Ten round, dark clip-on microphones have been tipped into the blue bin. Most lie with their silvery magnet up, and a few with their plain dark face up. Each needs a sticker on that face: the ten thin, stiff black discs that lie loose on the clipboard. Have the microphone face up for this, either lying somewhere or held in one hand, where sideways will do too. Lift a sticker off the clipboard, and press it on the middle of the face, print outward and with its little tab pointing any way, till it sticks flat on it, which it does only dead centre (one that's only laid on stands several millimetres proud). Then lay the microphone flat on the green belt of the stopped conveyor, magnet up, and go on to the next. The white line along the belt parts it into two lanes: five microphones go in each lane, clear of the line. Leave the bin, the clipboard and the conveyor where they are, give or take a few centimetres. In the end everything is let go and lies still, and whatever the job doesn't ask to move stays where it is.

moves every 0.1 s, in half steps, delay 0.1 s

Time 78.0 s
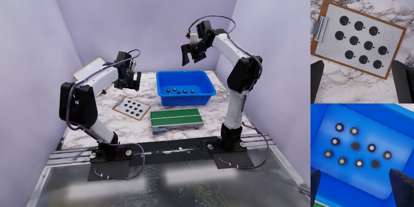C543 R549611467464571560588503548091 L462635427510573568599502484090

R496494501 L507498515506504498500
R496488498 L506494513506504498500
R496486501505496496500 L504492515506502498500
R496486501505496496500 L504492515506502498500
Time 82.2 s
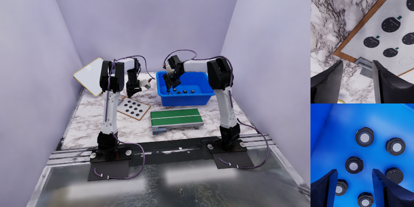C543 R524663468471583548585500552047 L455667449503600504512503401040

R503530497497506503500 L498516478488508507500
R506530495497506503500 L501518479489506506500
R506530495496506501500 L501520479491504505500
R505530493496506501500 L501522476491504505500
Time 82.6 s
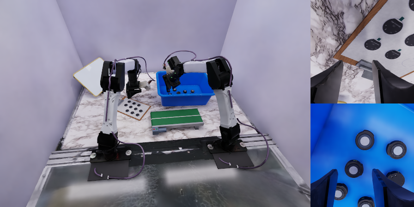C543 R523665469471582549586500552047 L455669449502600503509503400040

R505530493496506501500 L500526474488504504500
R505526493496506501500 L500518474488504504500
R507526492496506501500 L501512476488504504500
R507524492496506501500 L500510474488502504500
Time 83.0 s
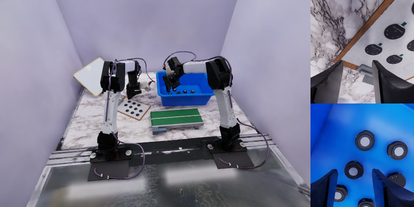C543 R523666469471582549586500552047 L455671449502600503509503400040

R507524492496506501500 L500508472488502504500
R507524492496506501500 L500508472488502504500
R507522492496504501500 L500508472488502504500
R508520494 L500508474488502504500
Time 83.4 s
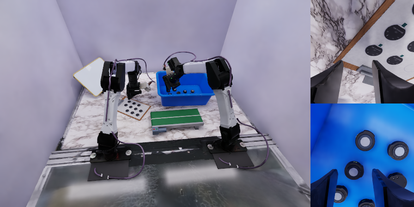C543 R523667468471582549586500551047 L455671449502600503509503400040

R504510499 L500504477491502505500
R501504502 L496502483493500503500
L497500490
L496498495
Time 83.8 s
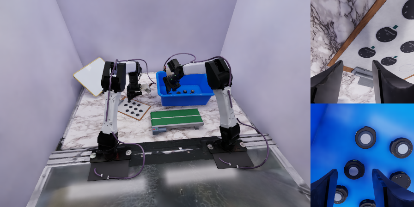C543 R524669468471583548587501550047 L455672447500600499507499400040

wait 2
L500498503
L500498503
L501498504
L501498504
L501498504
L500498503
L500500503
hold
R500506497 L499506496
R498512494 L497512487
R498516494 L499518486
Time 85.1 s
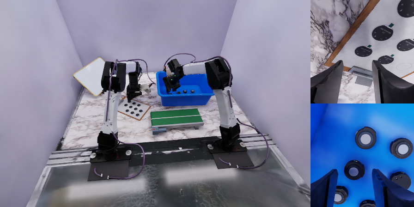C543 R524669468471583548587501550047 L455672446499600498507498400040

R497514500 L500518490
R495512504 L501510502506500498500
R494508505 L503502507509500498500
R494510505 L503502507507500497500
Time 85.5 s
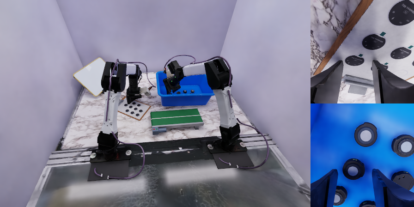C543 R524672467472583547587501550047 L454677443499600495507495400040

R495510504 L502504506506500498500
R495512504 L502508506506500498500
R495512504 L502514506506500498500
R495508504 L502512506506500498500
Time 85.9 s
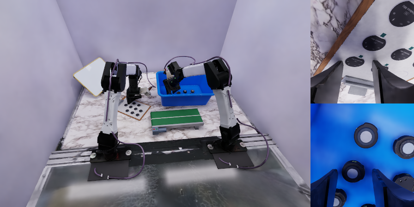C543 R524673467472583547587501550047 L454677443499600496507496400040

R495504504 L502512506506500498500
R495500504 L502512506
R495498504 L502512506
R495498504 L502512506
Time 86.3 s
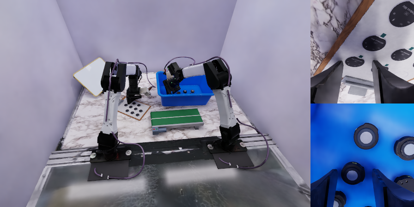C543 R524674467472583547587501550047 L454677443499600496507496400039

R497498503 L502512506
L502512506
L502512506
L502512506
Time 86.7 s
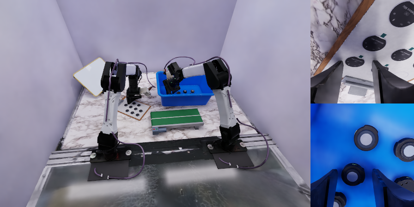C543 R524674467471583548587501550047 L454677443499600497507497400039

L502512506
R499500498500500500469 L502512506503500497483
R499500498500500500469 L502512506503500497483
R499500498500500500477 L503512503502500499487
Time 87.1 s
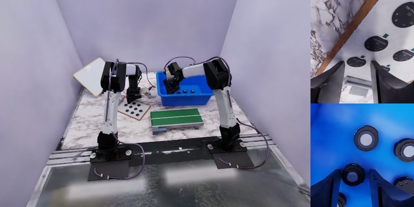C543 R524674467471583548587501550034 L454677444499600498508499400030

R500500500500500500488 L503510495
R500500500500500500488 L503510495
R499500498500500500488 L503510495
L503510495497500497489
L505510496497500497489
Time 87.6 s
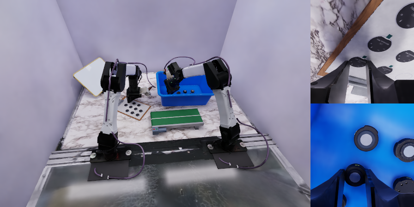C543 R524674467471583548587501550029 L454677444499600499508499400023

L505510496497500497491
L505510496497500497491
L505510496499500498491
L505510496
L505510496
L505510496
L505510496
L505510496
L505510496
L505510496
L505510496
L505510496
L505510496
L505510496
L505510496
L505510496
R500482500 L505496496
R501466502 L505480496
R498436494498502510490 L506448495498500494490
R496408485495504519490 L509414492498500488490
R491388476492508535490 L521388488501500473490
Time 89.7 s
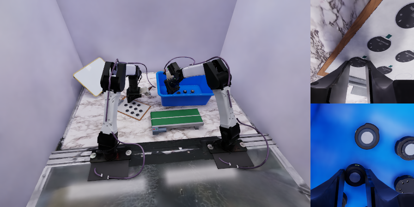C543 R524674466472584547587502549029 L454676444499600499508499400022

R489370470491510549490 L530368483503502459490
R485370466488512558490 L535366474505502449490
R493390459485512561490 L537366473507502442490
R492412455481512562490 L541378472508504440490
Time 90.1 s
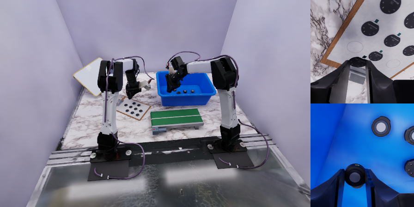C543 R522660462459579545587520545029 L457665443515599499508498400022

R486420454482510564490 L547388469507504438490
R480414457483510565490 L552394468507506438490
R477404462487510567490 L553396467508506437490
R477396465491510569490 L555394466508506437490
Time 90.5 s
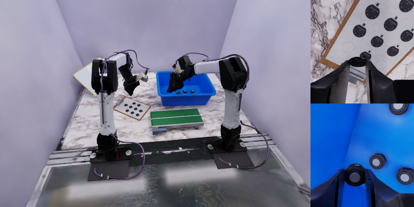C543 R523654454442571539581549532029 L462653439542591501508497400022

R477396465491510569490 L557396462508506434490
R478398464491510569490 L557402456506506434490
R478398464491508569490 L558406453506506434490
R480400462491508569490 L560406454506506434490
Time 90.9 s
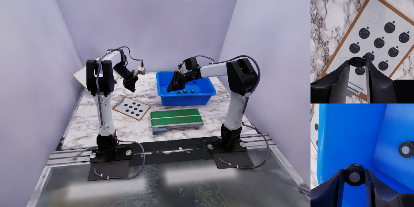C543 R521646447427556540567572521029 L468644436564576503508498400022

R481398461491508569490 L562404455507506432490
R483396460494510569490 L564402456509504431490
R486394460494510569490 L564402456510504433490
R486394460496510568490 L565402460511502432490
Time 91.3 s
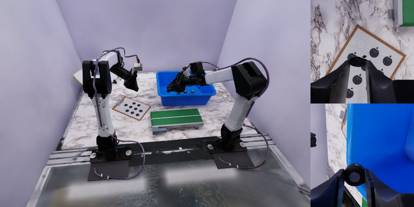C543 R520641441419541541549587510029 L474638431580560502506495400022

R483392460496510568490 L565400463514502432490
R483394460497510567490 L568404466513502433490
R482396455497508567490 L567406469514502435490
R481400461501508561490 L568410476513502440490
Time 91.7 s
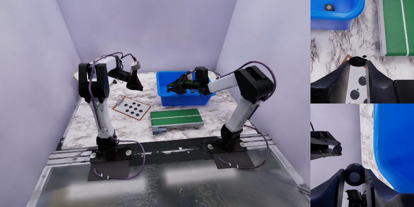C543 R519634435413522545524597499029 L481631425593537505507495400022

R486404470503510554490 L572414481514504447490
R486412480505510545490 L569420493514506460490
R488422489508510535490 L562424504515508470490
R492432493509508526490 L553434508514508479490
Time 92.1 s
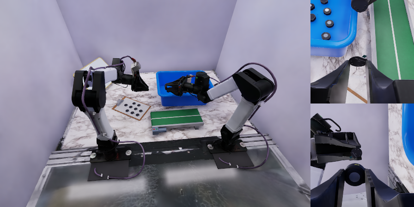C543 R516628429412506547503600493029 L490628421598518508509495400022

R495444497508506522490 L542444507511506486490
R499456498507506515490 L527450501511504488490
R496464498509504511490 L522460498509504492490
R492470499508504507490 L520468499508502494490
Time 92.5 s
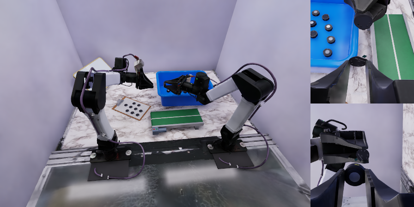C543 R514623428413498549494600493029 L496624423599511507507497400022

R489472499508502507490 L522470498507502497490
R484474500507502505490 L524474498507502497490
R484474503508502504490 L523478500506500498490
R487474506508502504490 L517480502506500498490
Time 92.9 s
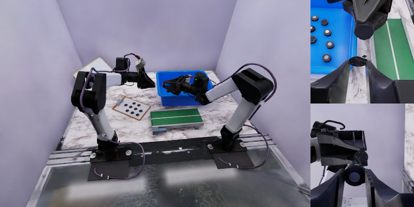C543 R512623427413498549494600493029 L498623422599509505505497400022

R492474509508502504490 L510482502
R496474511508502504490 L505482503
R496474511508502504490 L505484503
R496474511508502504490 L505486503
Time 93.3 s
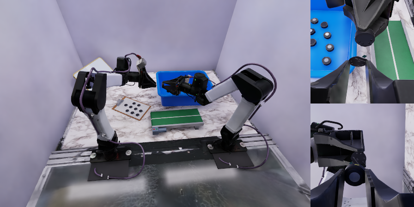C543 R511623426413498550494600493029 L500622422599509505505498400022

R496474511508502504490 L504486502
R496476508508502504490 L504486502
R497484505507502502490 L504488502
R500494503 L501488502
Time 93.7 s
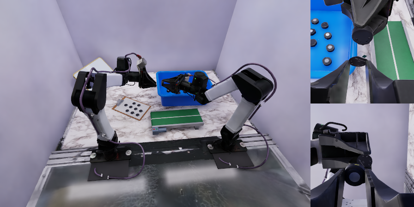C543 R511620428414496550492600495029 L500622422599509505505498400022

L501488502
L500488503
L500488503
L498488501
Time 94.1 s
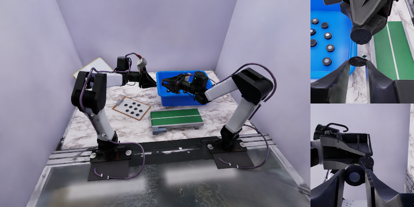C543 R511620428414495551492600496029 L500622422599509505506498400022

L500490500
L500492500
L500496500
hold
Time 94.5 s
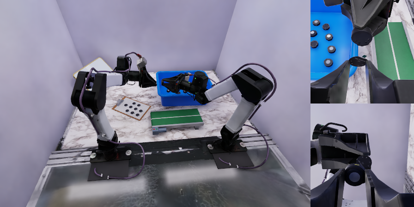C543 R511620428414494551492600497029 L500621423599509505506499400022

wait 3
L505498496
L509496495
L512494496
L515494496
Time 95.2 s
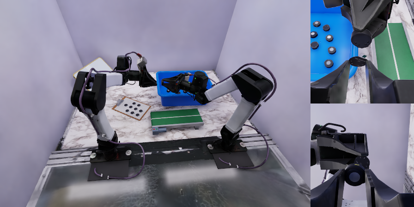C543 R511620428414494551492600497029 L501620422600508505505500400022

L515494496
L513494497
L510496500
L506496501
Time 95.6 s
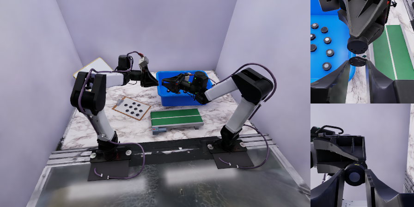C543 R511620428414494551492600497029 L503619421600509505505500400022

L503500503
hold
hold
L501500502
L503498500
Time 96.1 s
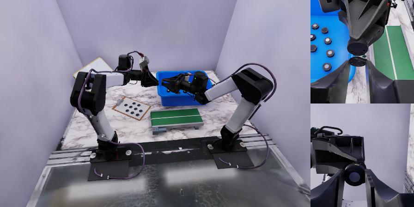C543 R511620428414494551492600497029 L503619421599509505505500400022

hold
L503496500
hold
hold
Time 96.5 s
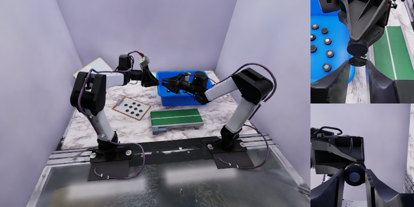C543 R511620428414494551492600497029 L504619421599509505505500400022

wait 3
L503500500
L507500499
L510502500
L511502501
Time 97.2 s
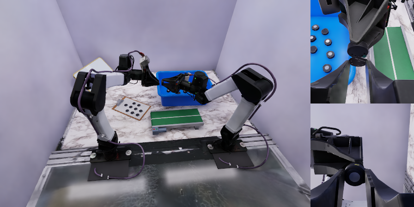C543 R511620428414494551492600497029 L505618421599509505505500400022

L511502504
L512504506
L515504503
L517506502
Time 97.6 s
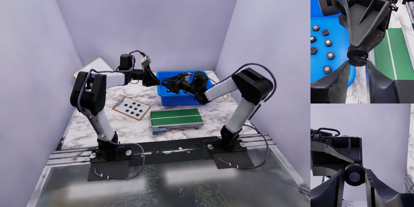C543 R511620428414494551492600498029 L505618421599509506506500400022

L518504501
L517506502
R500504500 L517506502
R501506502 L517506502
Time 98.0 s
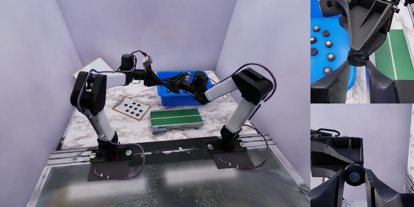C543 R511619428414493550491600498029 L507618422599509507507500400022

R501506502 L515506503
R500506500 L514506501
R500506500 L513506500
R499504498 L513506500
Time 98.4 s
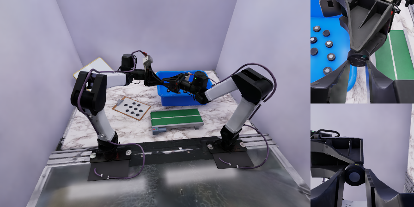C543 R511619428414493551491600498029 L507618422599509508508500400022

R499504498 L513506500
R499504498 L513506500
L512504498
R497500497 L512502496
R496498495 L509500492
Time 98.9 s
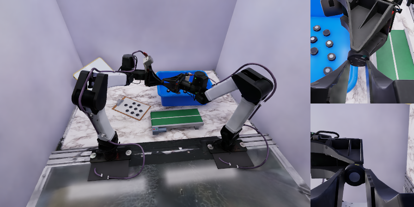C543 R512620429415495552492600497029 L508619423599509508508499400022

R497498493 L509498492
R497496493 L508498491
R495496494 L508498491
R495496494 L508498491
R497498493 L507498492
R497498493 L508498491
R497496493 L508498491
R495498494 L501498492501504502534
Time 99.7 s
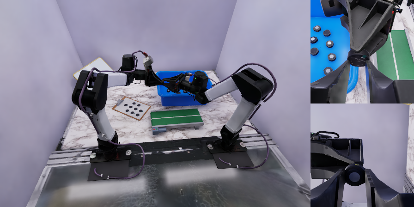C543 R512620429415495552492600497029 L508619423599509508508499400022

R495496494 L492498491501504502534
R497498493 L491498489500506500529
R500496497 L489502483497506500500
R507494502 L474506493
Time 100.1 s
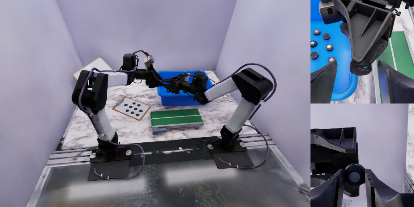C543 R511621427414496550493600496029 L510618422600508505505501400055

R514494504 L468506498
R517494505 L458506498
R522494505 L448506496497496503500
R517498499506498498490 L431510497496496508500
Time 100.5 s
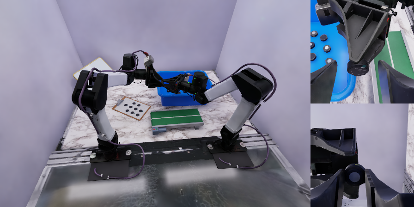C543 R511621427413496550493600496029 L508618422600508504504502400055

R515502496509496492490 L421516495496498514500
R510508490515492483490 L418526497495498525500
R506512485520488476490 L419538496494500533500
R503512482528484467490 L421558492489502540500
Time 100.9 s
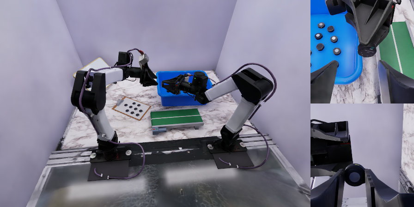C543 R511623427412500548498600496029 L501616424599514506505506400055

R501508482534482462490 L422586489482502548500
R499506480538478459490 L415600487479500553500
R500514477538478454490 L414596482480500555500
R498522476536476453490 L414586477483500555500
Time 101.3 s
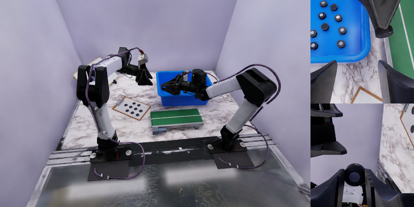C543 R510626425409511541515599508029 L494622428595532504502509400055

R499528473535476451490 L416576476484500554500
R499530473535476451490 L417570480486500553484
R498530468533474452490 L416568485486498553484
R500528472535474451490 L416568488485498551488
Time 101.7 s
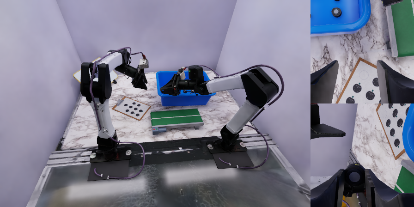C543 R507631421410529532537589525029 L485631429583555503498509400040

R501528476536476453490 L416566488485498551500
R502528480536478453490 L416564488486498550500
R503532482535478451490 L417562487487498551500
R506538485534480450490 L417560487487498551500
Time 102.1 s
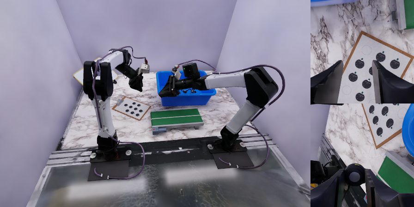C543 R505634417413542527549577540029 L479638431571570503496508400040

R506542488532480448490 L417558487487498551500
R507548489532480448490 L419556489486500553500
R510548490531480446490 L421556485486500553500
R508546491532482448490 L421556485486500553500
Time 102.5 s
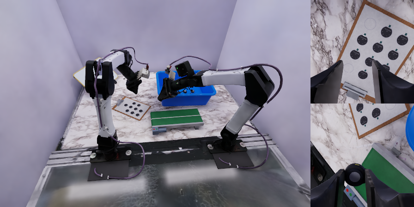C543 R503638413421557524559558556029 L471644434554584504495508400040

R509542492534482450490 L419556483486500553500
R508542494534482450490 L418556484486500553500
R510542497534482450490 L416558485487500554500
R510538500532484454490 L419558486487500551500
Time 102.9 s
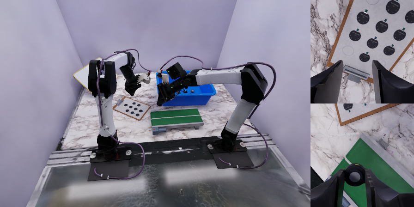C543 R501646408435572524562532571029 L463652435531595503492506400040

R511536501529486456490 L422558486489500550500
R512532506527488463490 L425558481487500544500
R512526508523490468490 L431558476485500538500
R510530510520492474490 L435556473485498533500
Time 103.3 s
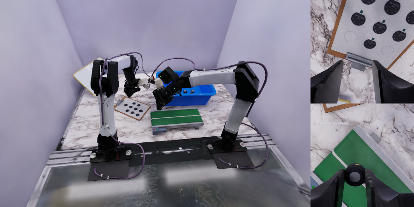C543 R501651406446580527560515578029 L458657438515599505490506401040

R508534509518494478490 L442556473485498530500
R506524511514496486490 L449544469485498523500
R504524512511498491490 L458542467484498518500
R506522513507500497490 L462540466484498513500
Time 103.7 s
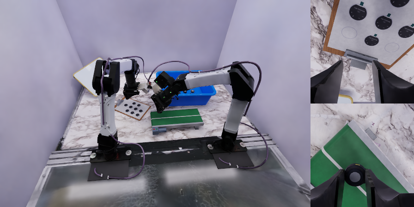C543 R501656405453583529558504582029 L455662439505600505490506401040

R506526513506502498490 L464542462483498511500
R506532511 L466542461482498509500
R505530509 L467536462482498509500
R505526509 L467536462483498508500
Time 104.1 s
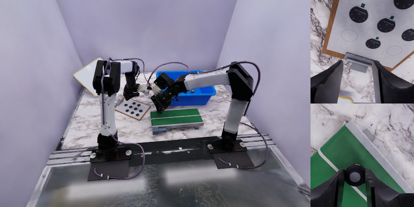C543 R501658405453583530558503582029 L454665440503600506490506401040

R505524509 L467536460483498508500
R505524509 L468540457481498508500
R505524509 L469534458481498508500
R505520509 L469528461482498507500
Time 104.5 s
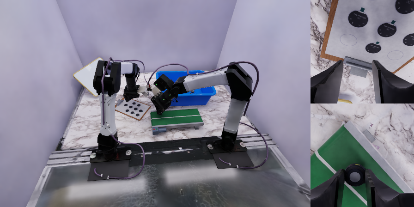C543 R501660405453583530558503582029 L454667440503600506490506401040

R506516508 L469524458482498507500
R506512508 L468522457482498507500
R506512508 L468520457481498508500
R506510508 L468520457481498508500
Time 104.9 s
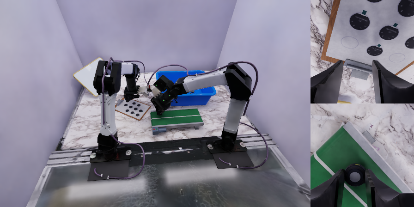C543 R501662406453583531558502582029 L454669440503600506490506401040

R505506506 L470516460482498507500
R504502505 L476512468485498504500
L481506479490498503500
L488502489
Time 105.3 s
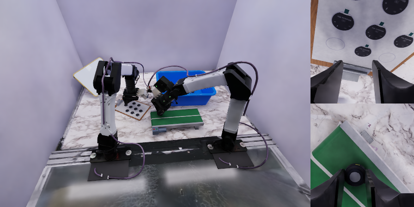C543 R502662406454583532558501582029 L451671436501600500490500401040

L496500495
hold
hold
hold
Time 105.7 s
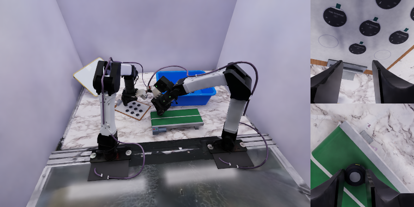C543 R502662406454583532558501582029 L450671435500600498490498400040

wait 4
R500500500500500500519
R500500500500500500519
R500500500500500500516
hold
